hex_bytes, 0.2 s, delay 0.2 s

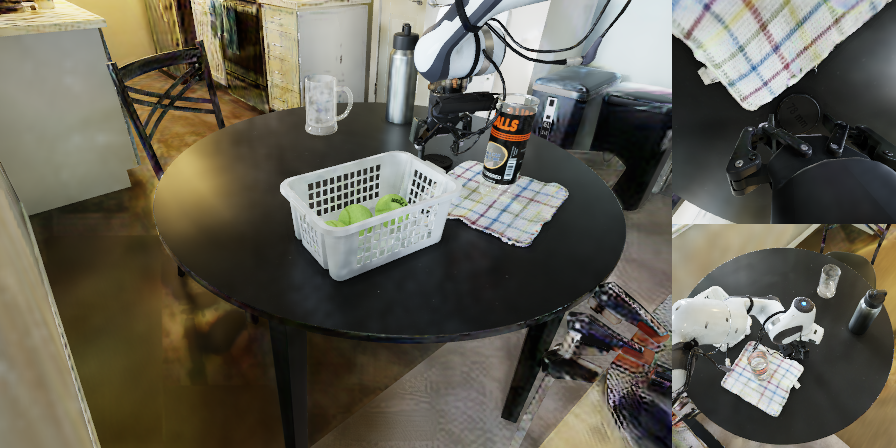R 260 444 964, 2 100 -1, -98 2 -20, 88. Camera 461, 0 56 83, 100 0 0

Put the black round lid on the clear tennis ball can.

8047FC820800800800001
